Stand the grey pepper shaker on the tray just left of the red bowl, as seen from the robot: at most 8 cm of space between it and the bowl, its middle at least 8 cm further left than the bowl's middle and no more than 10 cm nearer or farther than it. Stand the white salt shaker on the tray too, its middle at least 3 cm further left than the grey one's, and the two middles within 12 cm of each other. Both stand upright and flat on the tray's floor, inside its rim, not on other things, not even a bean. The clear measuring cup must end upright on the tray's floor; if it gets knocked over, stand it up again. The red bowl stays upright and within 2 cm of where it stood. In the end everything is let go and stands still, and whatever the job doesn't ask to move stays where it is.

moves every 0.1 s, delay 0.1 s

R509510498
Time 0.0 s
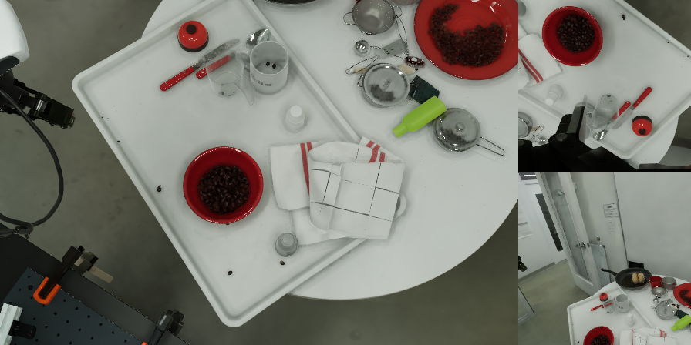C573 R433683325520597514408514537083e393602200

R518520495499500501500
R528529494
R536535493499499501500
R540537493499499501500
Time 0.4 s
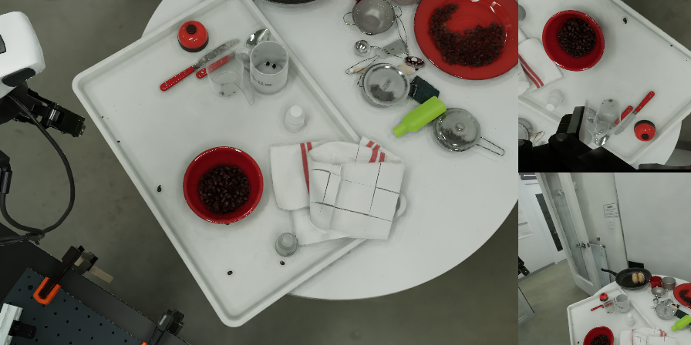C573 R437690323519597514408513538083e394601202

R532528494
R531527495498498501500
R532528495498498501500
R536531494498498501500
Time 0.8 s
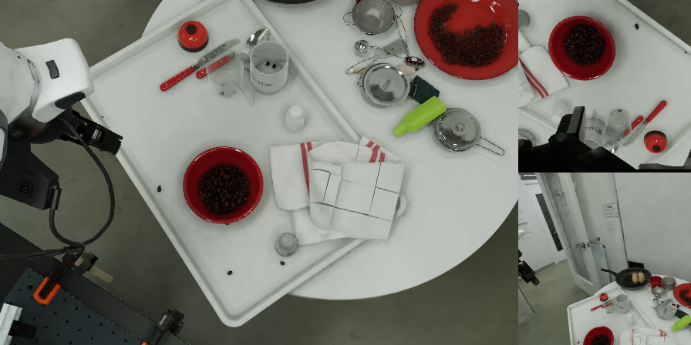C573 R446699321517598512408511537083e396598207

R531527495
R532529495498498501500
R533530495498498501500
R536533494498498502500
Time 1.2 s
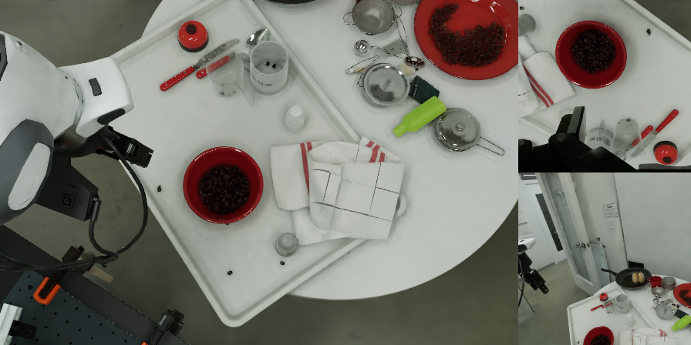C573 R454707319515598511408510537083e399595214

R531528495498498501500
R532530494498498502500
R533531495498497501500
R536534494498497502500
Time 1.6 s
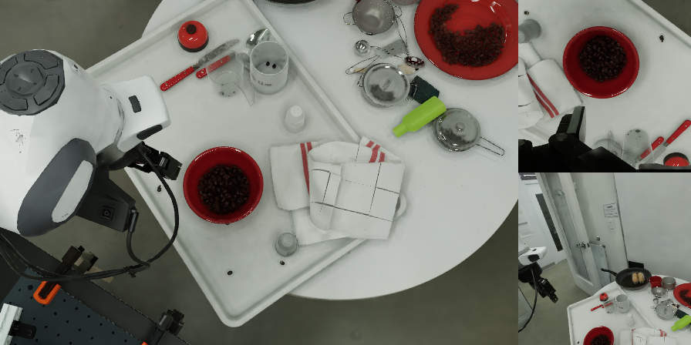C573 R462716317513599510407508536083e405593222

R531528495498498501500
R533530495498498501500
R535530497498498501500
R539533497498498502500
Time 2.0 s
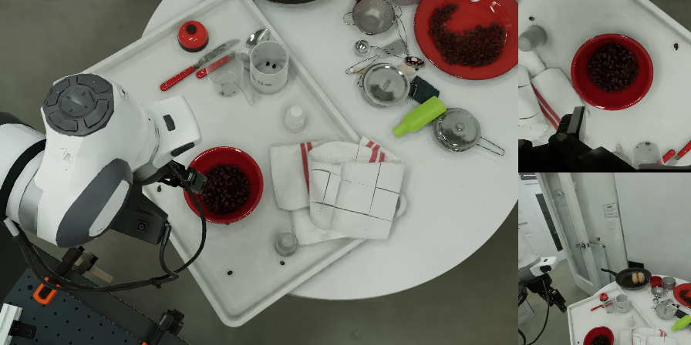C573 R469725314511599508407507536083e411592231

R534527498498498502500
R536530498497498502500
R537532499497498502500
R540535498498498502500
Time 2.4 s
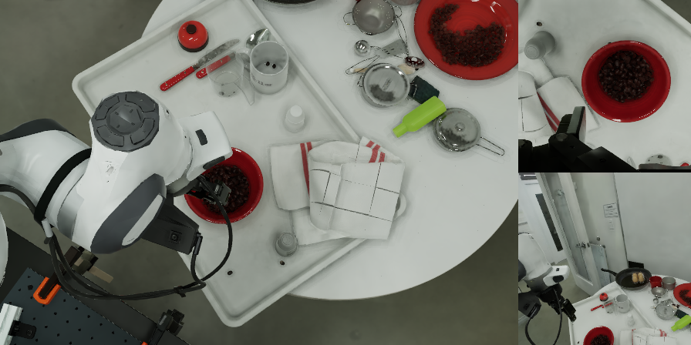C573 R476732312508599507407506535083e418592239

R534529499
R535532499498498502500
R535533499498498502500
R539536498498499502500
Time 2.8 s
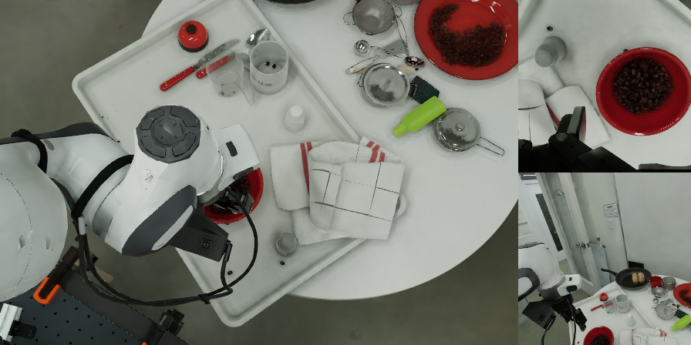C573 R485742310506600504406504534083e428594250

R534530499
R535532498499499502500
R536534498
R539537498499498502500
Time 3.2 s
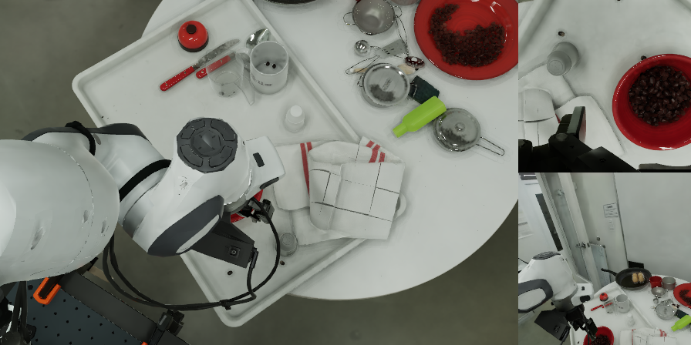C573 R493751308504600503406503534083e437598258

R533531500
R532534501
R533535501500499502500
R535538500
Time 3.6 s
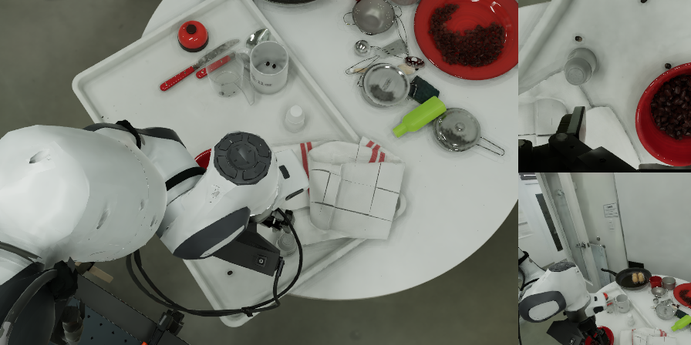C573 R500759306502600501406502533083e444603264

R531532501500499501500
R532535501500499501500
R530535502
R530534502
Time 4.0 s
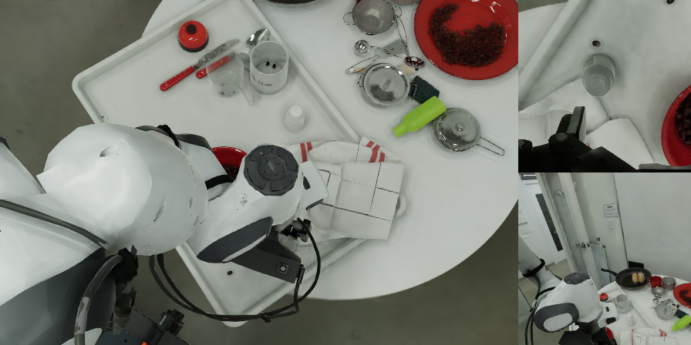C573 R508769304501600499406501533083e454611269

R528532502501499501500
R522523503
R518520504
R515517505
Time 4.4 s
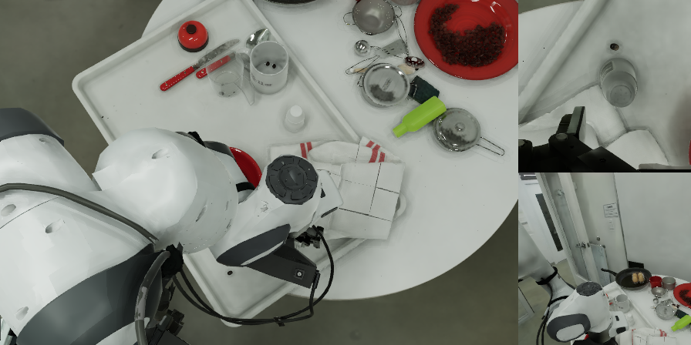C573 R513777303500600499405500533083e461618272

R513515505
R513514505
R512513504
R512512504
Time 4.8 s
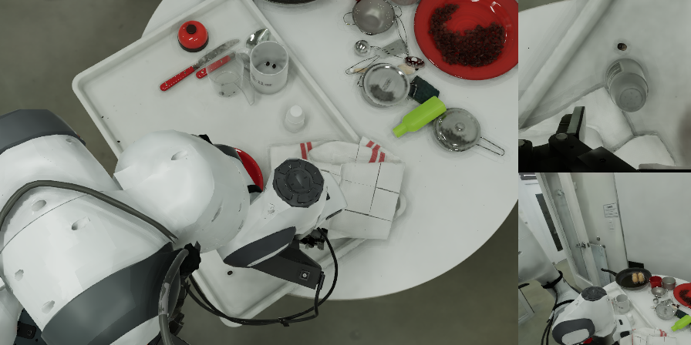C573 R515781303500600499405500532083e464621273

R511511504
R511511504
R510509504
R509506504
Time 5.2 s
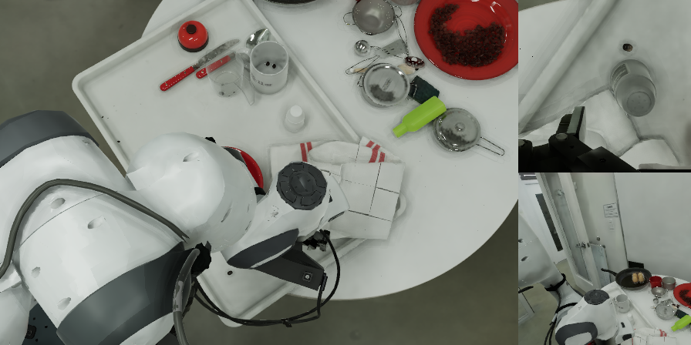C573 R516784303499600499405500532083e465623274

R508504504
R507502504
R507501504
R506501503
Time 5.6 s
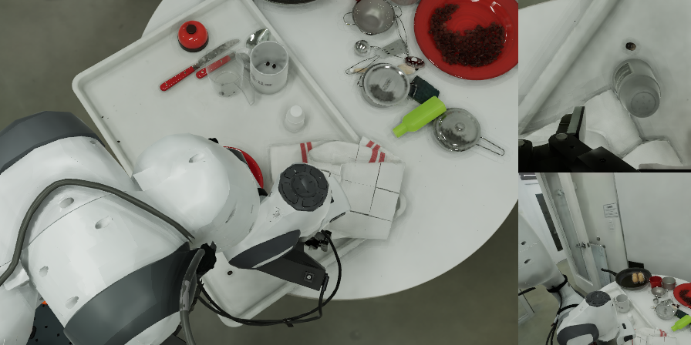C573 R517784304500600499405500532083e466624274

R504501502
R502501501
hold
hold
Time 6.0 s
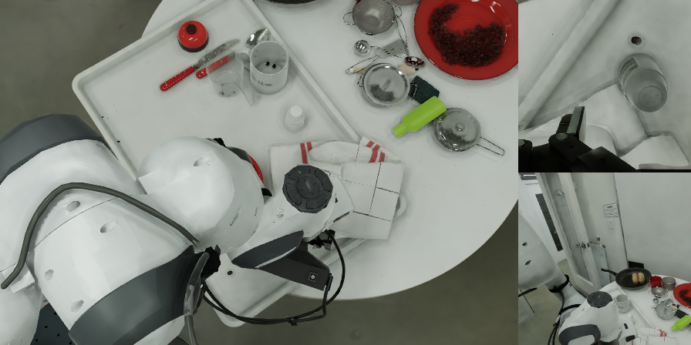C573 R518785304500600500405500532083e467625274

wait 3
R498512499
R496524498
R495535497
R496541497
R499539499
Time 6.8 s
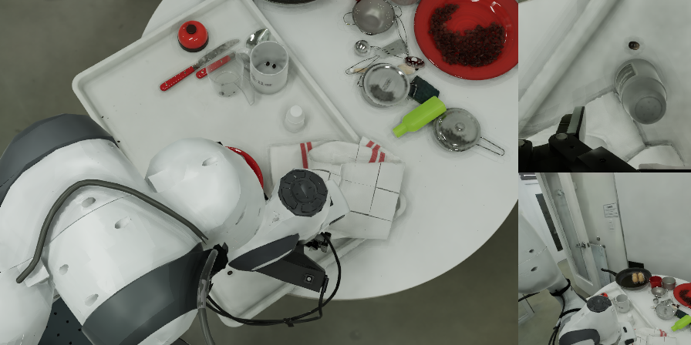C573 R516792303500600500405500532083e469630275

R501535500
R503526502
R504519502
R504510502
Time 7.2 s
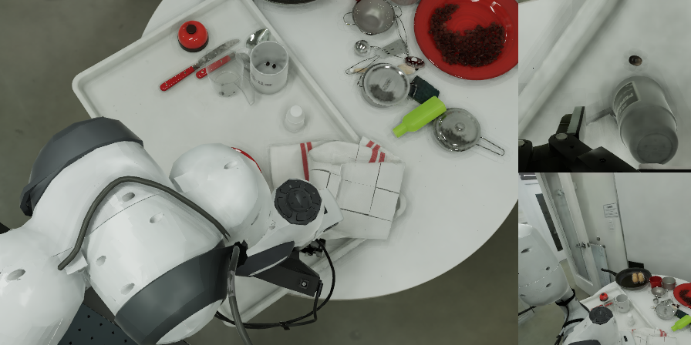C573 R516801303500600500405500532083e473637277

R503504502
R502501502
hold
R501500501500500500460
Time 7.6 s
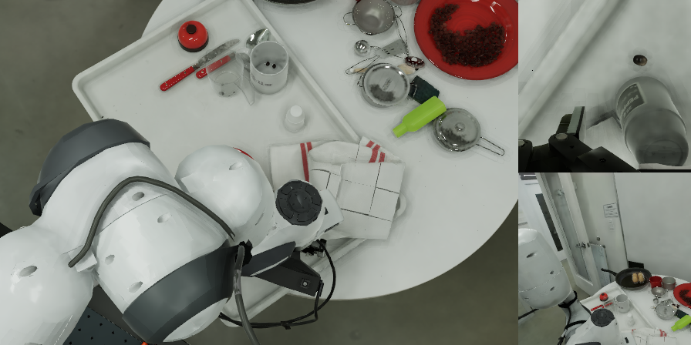C573 R517802303500600500405500532083e474638278

R501500500500500500460
R500500500500500500460
R500500499500500500460
R500500499499500500460
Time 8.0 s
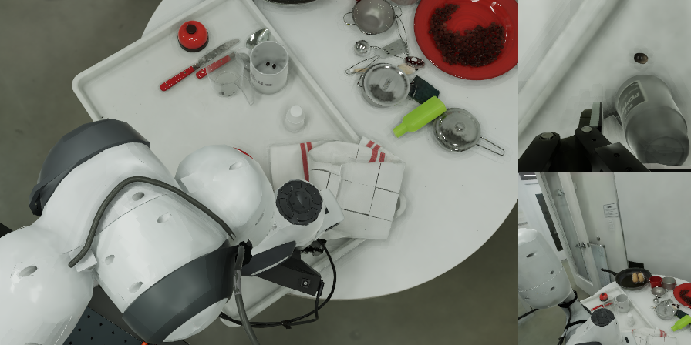C573 R517802303500600500405500532052e474638278

R500500500499500500460
R500500500500500500460
R499500499499500500463
R499500499499500500463
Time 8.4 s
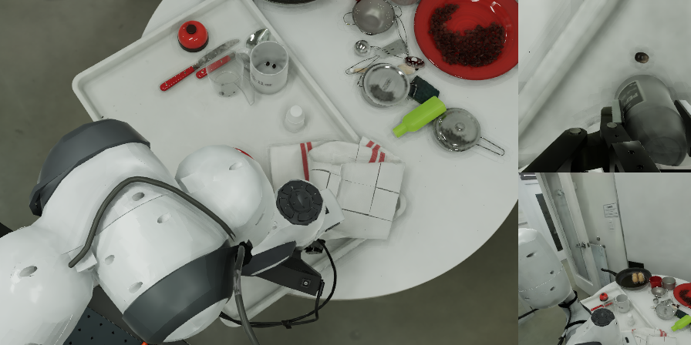C573 R517802304500600500405500532036e474638278

R499500499499500500463
hold
hold
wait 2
R495494498
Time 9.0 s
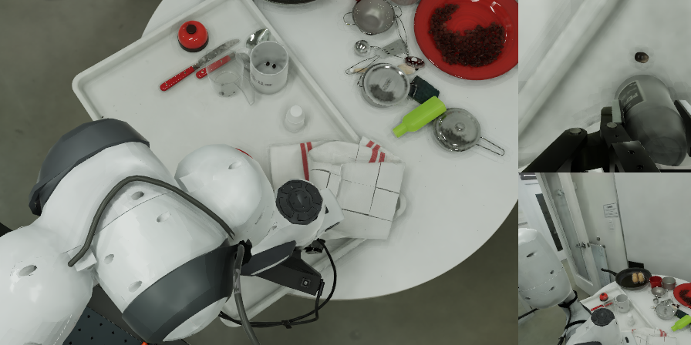C573 R517802304500600500405500532036e474638278

R492488497
R490477496
R489467496
R491452496500500501490
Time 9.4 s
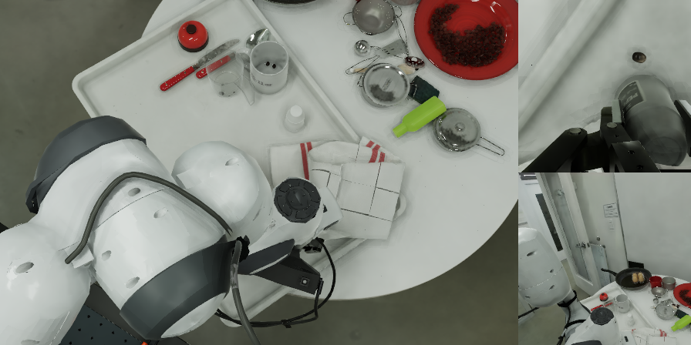C573 R516801304501600500405501531036e472636278

R492441495500498501490
R487436500500496501490
R482435504500495501490
R470449512500493501490
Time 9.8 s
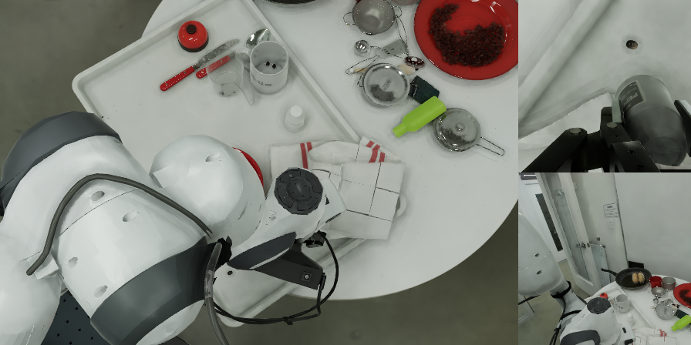C573 R516788306500600500404500529036e467627276

R462463519500492501490
R459476520499493500490
R458485523499493500490
R459489525499493500490
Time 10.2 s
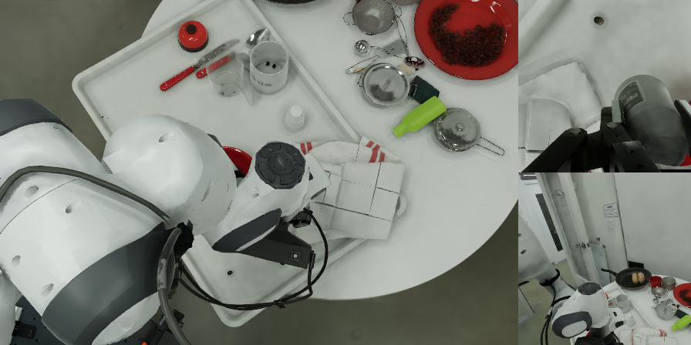C573 R506781313500600500402500521036e460621277

R461490526500492500490
R472490518500494500490
R473490518501494500490
R471489520501494499490
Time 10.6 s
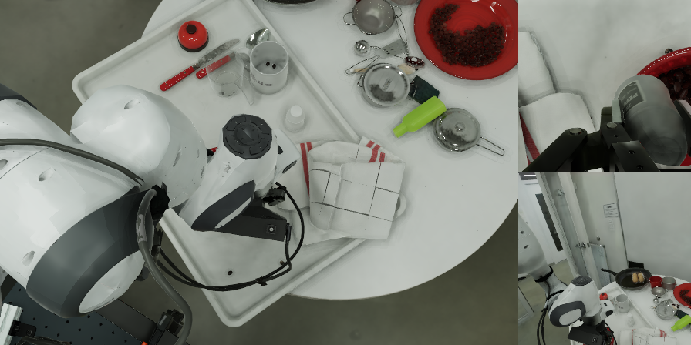C573 R496781322499600499401500513036e455620282

R466489525501493499490
R471489520501494499490
R469489523501494500490
R469489524501493500490
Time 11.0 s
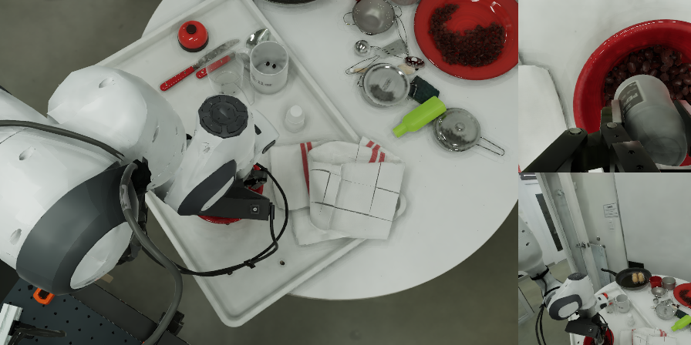C573 R487781329500600499400500506036e450620285

R467489527501493500490
R474489522501494500490
R473490524501494500490
R473490527501494500490
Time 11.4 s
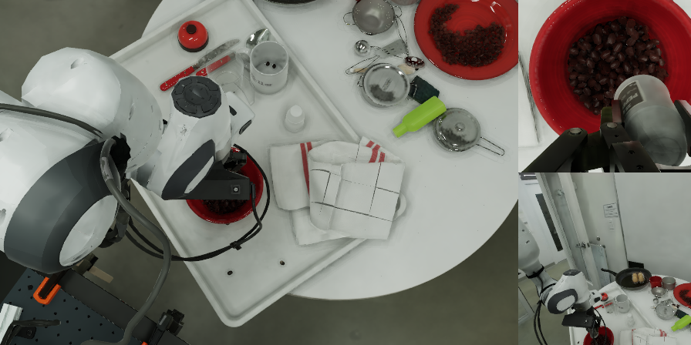C573 R478780336500600500400500499036e446620288

R470491530500493500490
R476491525500495500490
R474493526500495500490
R473494528500494500490
